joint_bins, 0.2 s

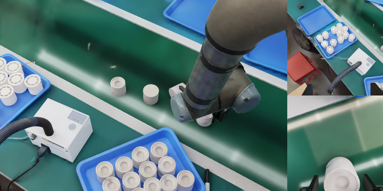R joints -88 -132 -127 -11 90 -109, 461 -338 35, 0 0 -100, 93 36 0, 72. L joints -43 -53 -110 -85 71 43, 371 301 627, 47 3 -88, 1 -100 -3, 87. Camera -74 65 1057, 54 -18 -82, -32 -95 0

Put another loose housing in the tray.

128 129 128 126 128 128 101 128 128 128 128 128 128 254
